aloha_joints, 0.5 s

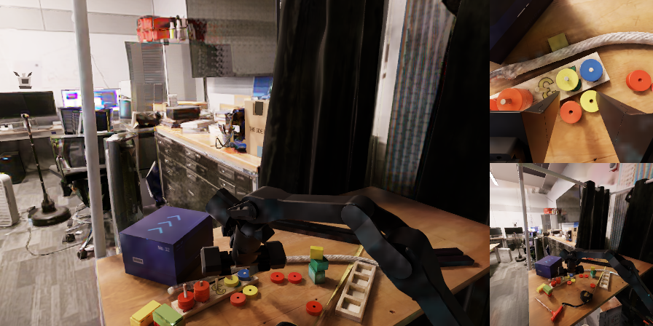R joints 9 129 118 -56 15 37, 530 43 54, 41 -19 -89, -50 -86 -5, 46. Camera 51 462 506, 71 -65 -27, -68 -73 -2
[0.163, 2.253, 2.068, -0.985, 0.255, 0.652, 0.54]

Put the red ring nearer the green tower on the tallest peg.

[-0.003, 2.301, 2.137, -1.231, 0.348, 1.145, 0.54]
